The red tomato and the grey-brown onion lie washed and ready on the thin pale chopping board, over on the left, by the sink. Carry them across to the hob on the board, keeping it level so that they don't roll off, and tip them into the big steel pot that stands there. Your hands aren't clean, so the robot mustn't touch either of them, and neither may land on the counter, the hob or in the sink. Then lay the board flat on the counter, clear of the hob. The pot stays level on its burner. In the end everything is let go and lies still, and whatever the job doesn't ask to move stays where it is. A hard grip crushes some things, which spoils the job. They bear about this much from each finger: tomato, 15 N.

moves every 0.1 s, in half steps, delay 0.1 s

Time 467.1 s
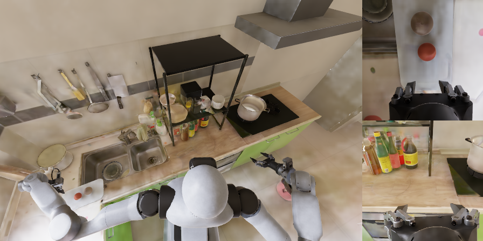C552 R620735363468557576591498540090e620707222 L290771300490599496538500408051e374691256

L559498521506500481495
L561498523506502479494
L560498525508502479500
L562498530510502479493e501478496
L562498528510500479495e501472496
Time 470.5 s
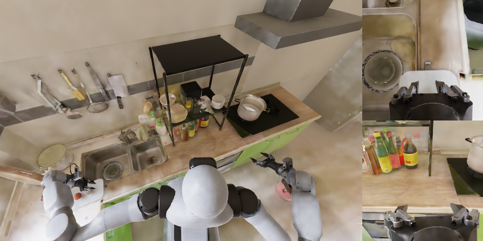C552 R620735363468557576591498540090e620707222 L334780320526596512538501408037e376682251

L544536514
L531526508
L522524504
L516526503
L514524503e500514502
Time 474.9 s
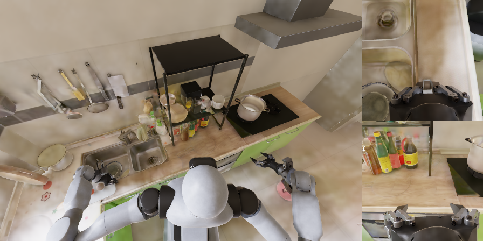C552 R620735363468557576591498540090e620707222 L366790331526596511536501407010e378684246

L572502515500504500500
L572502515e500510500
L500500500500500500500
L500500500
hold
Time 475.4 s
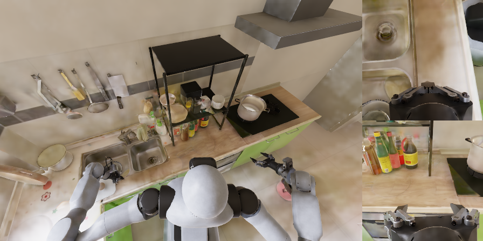C552 R620735363468557576591498540090e620707222 L377790335526596511534502406000e378685246

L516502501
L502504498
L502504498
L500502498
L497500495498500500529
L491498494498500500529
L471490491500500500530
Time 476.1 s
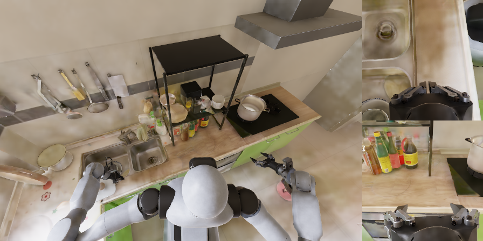C552 R620735363468557576591498540090e620707222 L378790335526596511535501406014e378685245

L456482486500500500513
L446484482500498500506
L450488485
L460492487
L467494490500496500500
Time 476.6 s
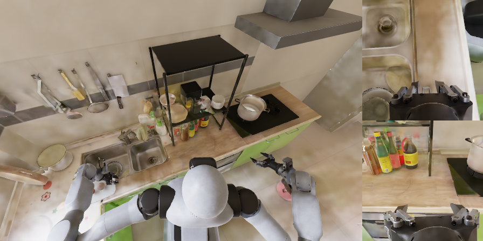C552 R620735363468557576591498540090e620707222 L368787331526596511534501406035e379685244

L473496491
L477498492
L481498492
L485498495498498500500
L487498496
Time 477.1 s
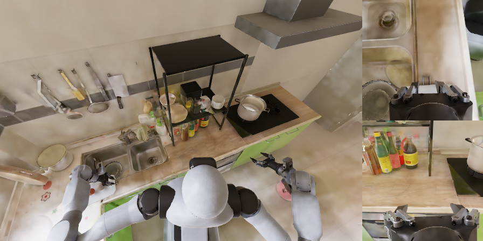C552 R620735363468557576591498540090e620707222 L362786329526596511536501407035e379685244

L490498498
L491498496
L491498496
L490498498
L494498499
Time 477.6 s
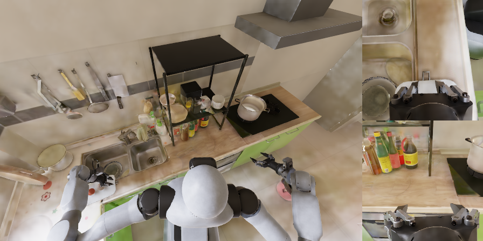C552 R620735363468557576591498540090e620707222 L360786328526596510536500407035e378685245

hold
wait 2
L504504503
L508510503
L519524508500496500500
L528534511
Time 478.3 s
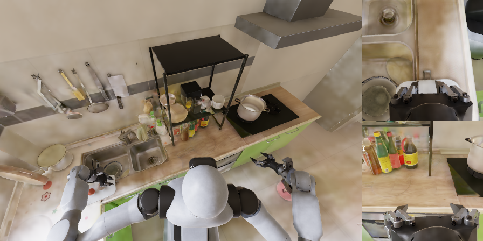C552 R620735363468557576591498540090e620707222 L360787329526596511537501407035e378685245

L527530507
L518524503
L508516499
L507510497
L504506499500500500483
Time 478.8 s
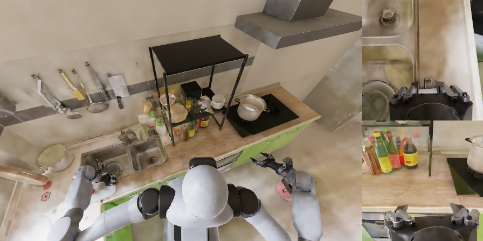C552 R620735363468557576591498540090e620707222 L364793331526596511538501407035e377685247

L502504498500500500483
L502502498500500500470
L502502498500500500478
L500502498500500500483
L500502498500500500483
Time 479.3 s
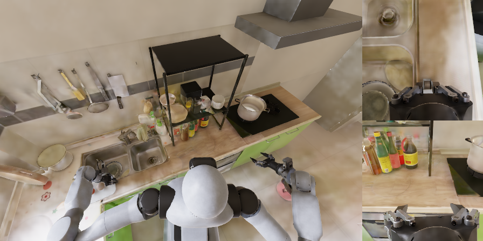C552 R620735363468557576591498540090e620707222 L364793331526596512538501407018e378685247

L500500498500500498483
L500496498
L500488498501498494490
L500478498501498492490
L498474502503500492490
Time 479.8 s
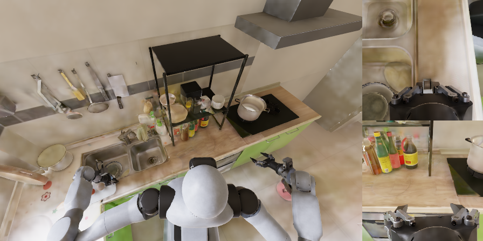C552 R620735363468557576591498540090e620707222 L365792330529595512538500408018e378685246

L499472506505500493490
L504476509505498493490
L508480512503500494490
L504488509
L499492508
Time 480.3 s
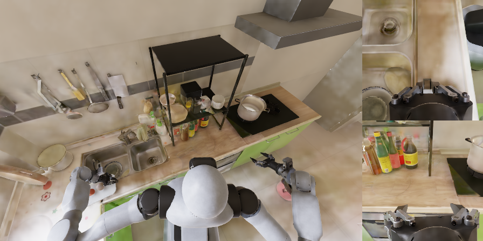C552 R620735363468557576591498540090e620707222 L367787331534593513538499408018e378685245

L497494508
L497494508
L497494506
L499494506
L499496506
hold
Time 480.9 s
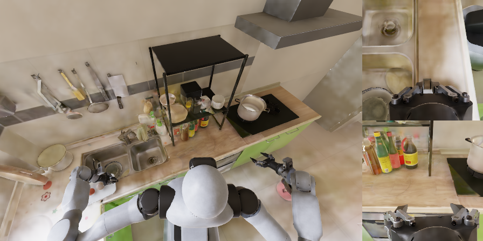C552 R620735363468557576591498540090e620707222 L367787331534593514538500407018e378685245

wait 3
L502500500
L504500501
L515500505
L525500507
L531500508
L531502508
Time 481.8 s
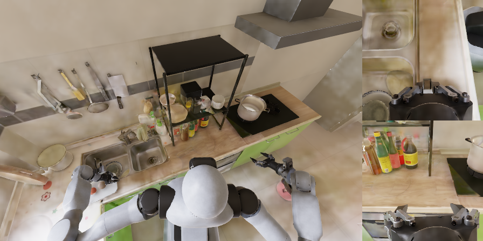C552 R620735363468557576591498540090e620707222 L370786333534593514538500408018e378685245

L533502508
L535502506500502500490
L541502508
L545504508500504502490
L553506510
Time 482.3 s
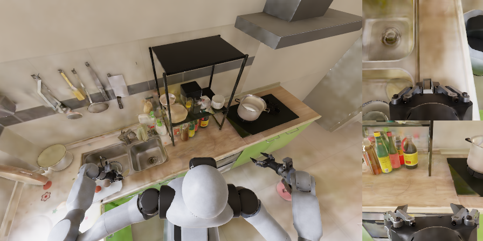C552 R620735363468557576591498540090e620707222 L378786336534593514537501407018e378685245

L557506510
L561506511498504500490
L563506513
L565504514498504500490
L565504512
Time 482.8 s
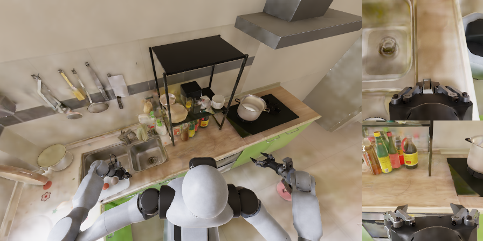C552 R620735363468557576591498540090e620707222 L392787340533593514536501407018e378685247

L567504512500504500490
L565502510500506500490
L544502506
L536502505
L533504506
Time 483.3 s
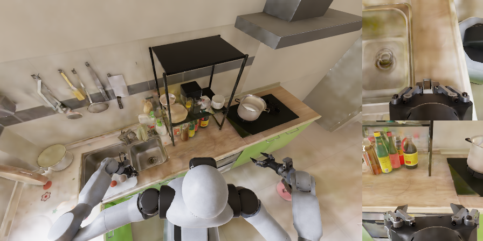C552 R620735363468557576591498540090e620707222 L405787344533593513533501406018e376685250

L538502505
L524502502
L520502502498502500490
L520502502
L520502502
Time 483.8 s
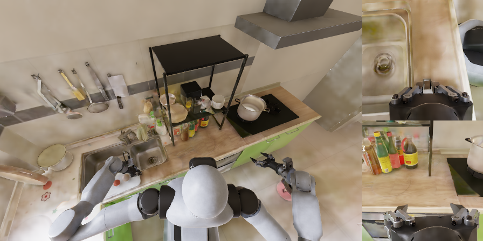C552 R620735363468557576591498540090e620707222 L411787345533594512533500406018e375685253

L516502501
L516502501
L516502501500502500490
L511502498
L508502499
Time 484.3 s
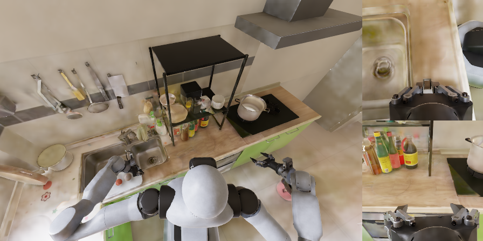C552 R620735363468557576591498540090e620707222 L414788346533594512532500405018e375685254

L510502500
L508502499
L507502497
L503502496
L503502496
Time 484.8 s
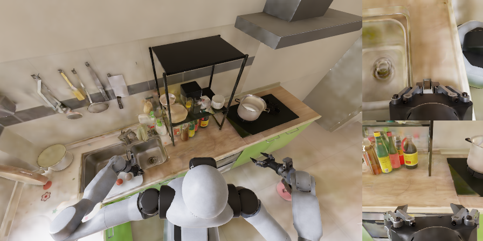C552 R620735363468557576591498540090e620707222 L415788346533594512532500405018e374685255

L503502496
L503502496
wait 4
L504500501
L506500501
L521500506
L537500511500502500490
L555498512
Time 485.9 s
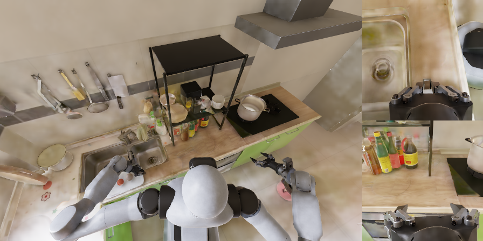C552 R620735363468557576591498540090e620707222 L418788347533594512532500405018e374685257

L564498516500506500490
L570498515500506500490
L570500517
L571500513500506500490
L573500513500506500490
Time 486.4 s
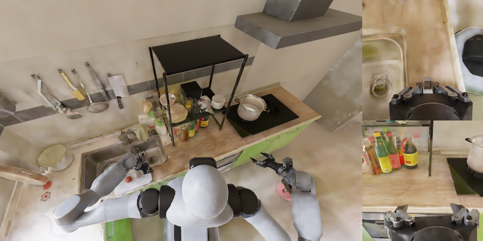C552 R620735363468557576591498540090e620707222 L434788351533594511530500405018e372685268

L572500515
L571500513500506500490
L571498513500506500490
L571500513500506500490
L569502511
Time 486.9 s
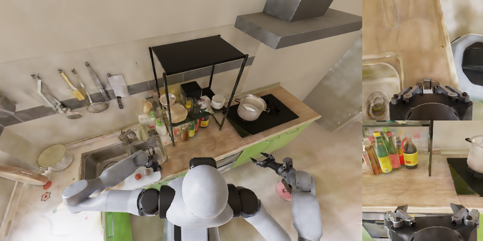C552 R620735363468557576591498540090e620707222 L452788355533594510527500404018e371684285

L570502509500504502490
L572500509500506502490
L567500510500506502490
L563502512500506502490
L559504511500506502490
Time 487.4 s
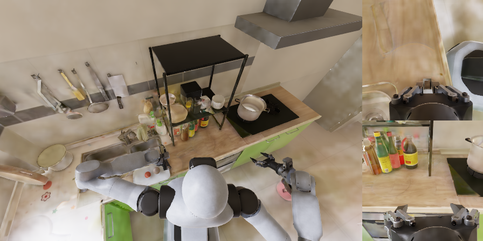C552 R620735363468557576591498540090e620707222 L470789357533594508525500403018e376678309

L535504508e533466565
L529506509501502504490e534468559
L531506510
L533504508
L527506507500502502490e538476550
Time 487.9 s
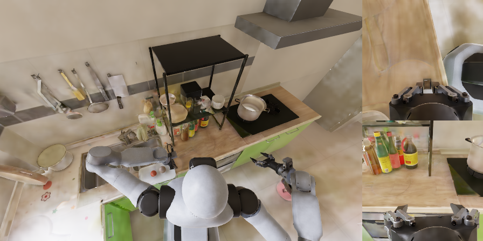C552 R620735363468557576591498540090e620707222 L480790359531595507523500403018e384672326

L523508508e542466550
L515506509501502504490
L511506508
L511502506e529472528
L509504506500502502490e537462531
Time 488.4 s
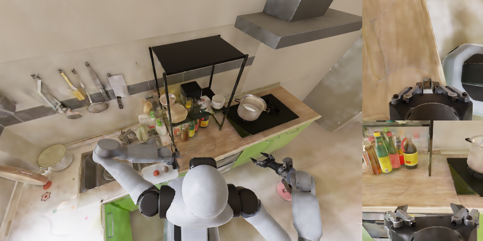C552 R620735363468557576591498540090e620707222 L485792359530595507522500402018e391668335

L505504507
L504506509
L507504507e534470525
L507502507502500502490e542458526
L499502506
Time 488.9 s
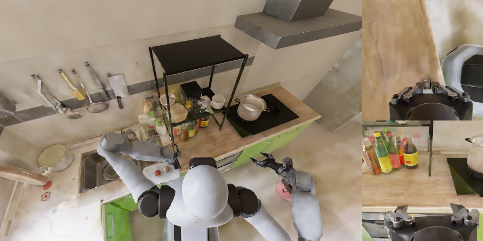C552 R620735363468557576591498540090e620707222 L487793359529596506521499402018e399661340

L497502506
L499502506e511488506
L499500506e511488506
L497500506
L497500504
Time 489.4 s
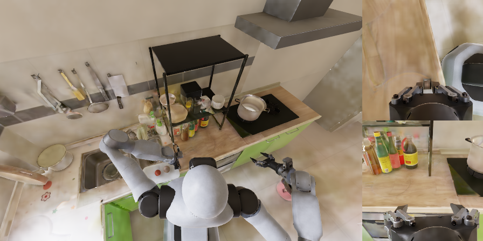C552 R620735363468557576591498540090e620707222 L488793359528596506521500402018e402658342

L497500504
L497500504
hold
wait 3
L502500500500500500514
L502500500500500500514
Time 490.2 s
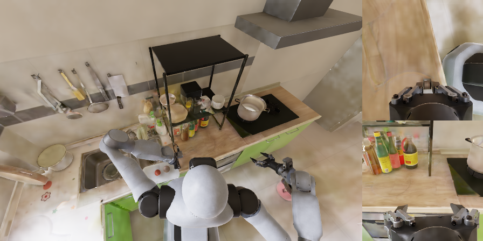C552 R620735363468557576591498540090e620707222 L487793360528596507521501402019e402657342

L500500498498500500512
L503500496
hold
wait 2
L501496496
L500494498
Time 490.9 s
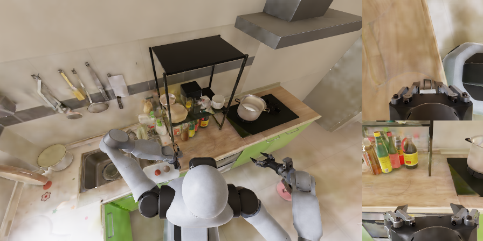C552 R620735363468557576591498540090e620707222 L487793360528596506521500402031e403656342

L500478500500500500510e523456498
L502464500500500500510e530438493
L494450501502502500506
L491442496
L486436497e506430456
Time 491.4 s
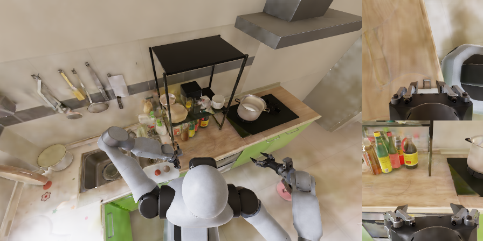C552 R620735363468557576591498540090e620707222 L487785360528596506521500402040e405647339

L486436497e515422452
L474440497
L470442495
L459452490e494450434
L451462489e496450432
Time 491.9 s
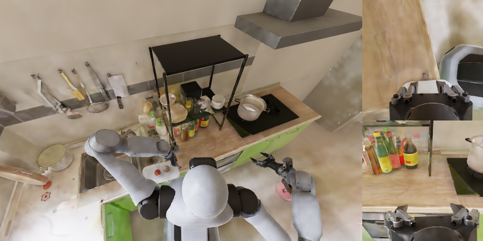C552 R620735363468557576591498540090e620707222 L482769359529596506521500402040e403633325

L440470485
L440474485
L438482485500496500500
L437490487e482486434
L436494484500496498506e483490436
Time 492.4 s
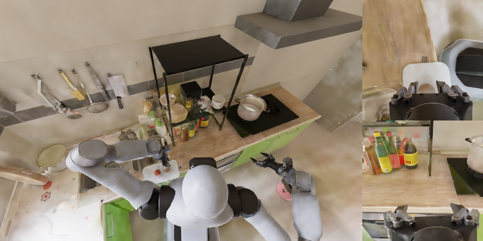C552 R620735363468557576591498540090e620707222 L467763355528596506521500402040e398627307

L432498485500496498506
L434500484501496496506
L433498488
L433498488500494498500
L431498489500494498500
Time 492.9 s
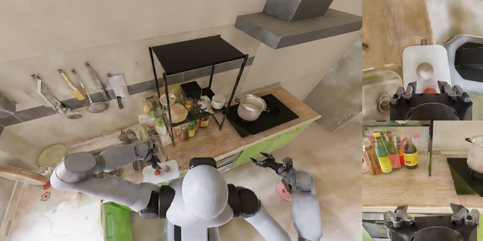C552 R620735363468557576591498540090e620707222 L450762351530595507523500403047e394626292

L431498487500494498500
L431498489e495502452
L429500487502496498506e496502457
L433498490503494496506
L429500487500494498506
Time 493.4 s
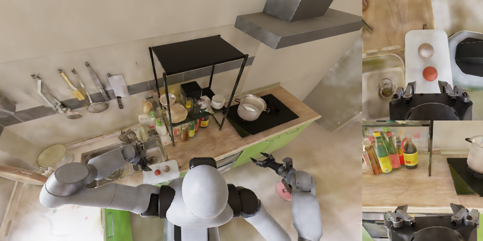C552 R620735363468557576591498540090e620707222 L434762348532594509526501403050e394625281

L429500489
L454500494
L460498495500496500500
L459498490
L455500492
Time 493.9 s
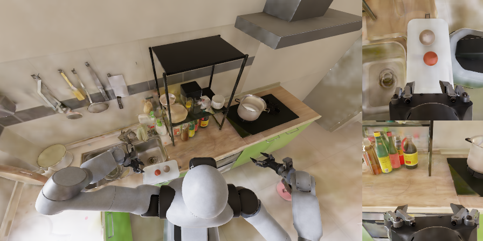C552 R620735363468557576591498540090e620707222 L421761345533594510528500404054e395624277

L472500495
L476500496
L478500496500498500500
L476500496
L482498497
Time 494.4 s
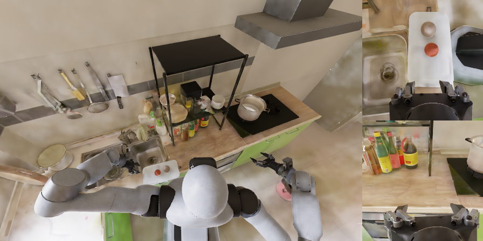C552 R620735363468557576591498540090e620707222 L414761344533594510529500404054e395624275

L484498497
L486500497
L486500497
L488500498500500498500
L488500498
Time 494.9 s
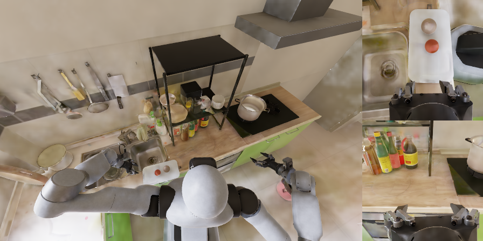C552 R620735363468557576591498540090e620707222 L411761344533594511530500404054e395624275

L490502498
L496500499
hold
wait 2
R500506502e500500500
R499526506499498494500e502502502
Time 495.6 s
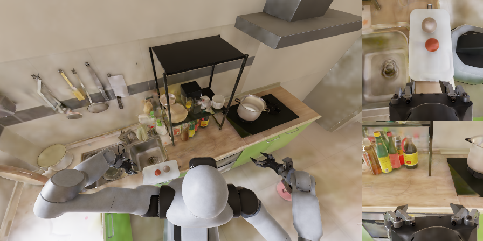C552 R620735363468557576591498540090e620707222 L410761343534594511530500405054e395624275

R498552510498496489500e505504505
R487572516499494486500e506504509
R478590518499492482500e508506510
R462602517500488480500e510506512
R448608515502482478500e512506514
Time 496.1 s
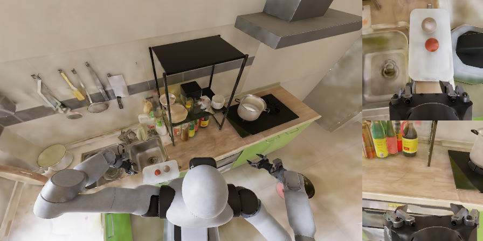C552 R619752367474562574588485544090e622708224 L410761343534594511530500404054e395624274

R429606511506478479500e513508517
R409602508508474481500e513508519
R386594501511470484500e516508521
R367580492515466486500e514506521
R349566479516462493500e515506519
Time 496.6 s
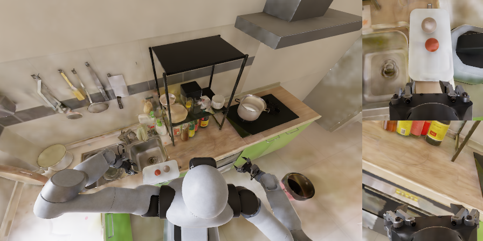C552 R598778369470561574571463559090e625710228 L410761343534594511530500404054e395624274

R337546470519462497500e514506521
R333530457520464502500e513506519
R331512445521464508500e511504516
R341498436518466511500e511504516
R356488433516468513500e511504516
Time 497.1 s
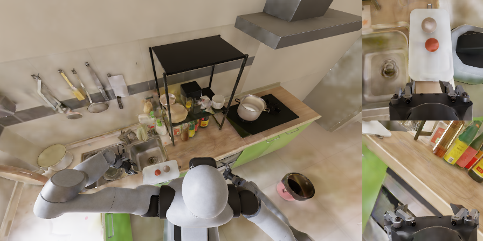C552 R558786360447547571549449571090e628712233 L410761343534594511530500404054e395624274

R375478437514474515500e510504514
R401476443512480514500e508502512
R427478454508484512500e506502509
R458488472505490507500e503502505
R484494489e502500502
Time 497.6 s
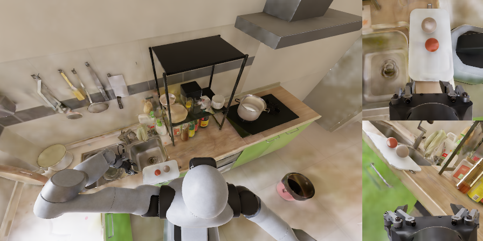C552 R532781346430533563541446573090e630712236 L410761343534594511530500404054e395624274

R496500497
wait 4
R500500502e500502502
R497504508507498497500e499510504
R494512513513498494500e497522508
R490516519520496491500e492534511
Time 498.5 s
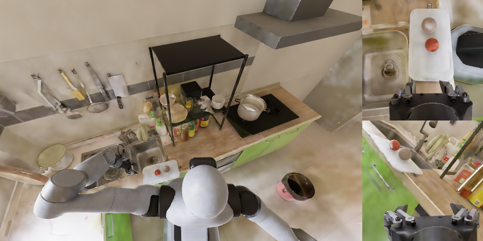C552 R531782346429530563539442572090e630714237 L410761343534594511530500404054e395624274

R482518523524494490500e489544514
R473516526528492489500e488552520
R461516523532490490500e487556528
R450514519536486490500e486560534
R437512511538480491500e485562540
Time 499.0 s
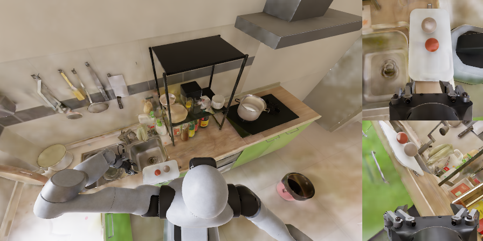C552 R523785351426520564526421556090e628726242 L410761343534594511530500404054e395624274

R428510505540478491500e483562546
R421510496540474493500e482560552
R417508485538472493500e482556556
R420510479538472493500e484550556
R422510469536470494500e483544558
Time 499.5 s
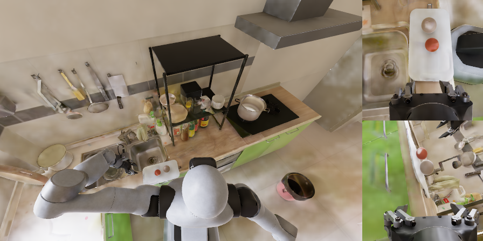C552 R504788349413505550509404526090e624740255 L410761343534594511530500404054e395624274

R431512467531470496500e486538556
R441512467527472497500e487532550
R453514469521478496500e488524541
R466512475515484497500e490516531
R480504486510490500500e492510519
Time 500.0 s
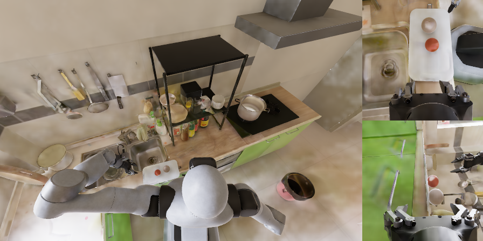C552 R489791340404499527501400501090e621748267 L410761343534594511530500404054e395624274

R492502497e497506508
hold
hold
R498496502
R498496502
R498498502
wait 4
R489500502500500500481
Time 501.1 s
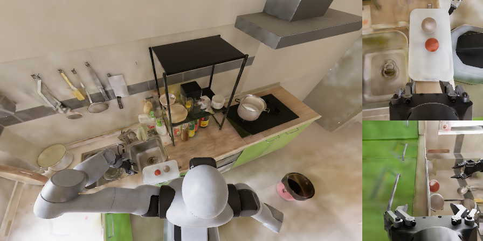C552 R487792339403498524501400498090e620750269 L410761343534594511530500404054e395624274

R479498504500500500481
R475498504500500500467
R477500504500500500477
R477500506500500500467
R477502506500500500477
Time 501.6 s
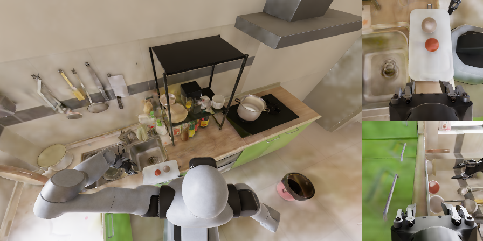C552 R482791340403498524501400498051e617752269 L410761343534594511530500404054e395624274

R477502504500500500467
R479502504500502500477
R487502504500502500487
R496502501500500498483
R500504500500500498486
